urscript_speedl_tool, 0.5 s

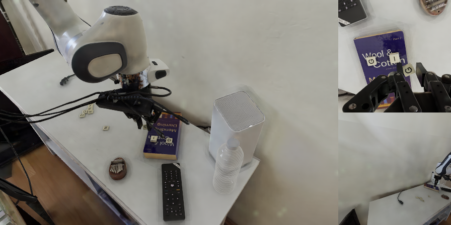R -100 500 461, 2 100 -1, -96 2 30, 24. Camera 595, -3 70 72, 100 5 0

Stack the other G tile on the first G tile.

speedl(in_tool([0.002, -0.093, 0.043, 0.00, -0.02, 0.39]), a=5)
rq_move(255)
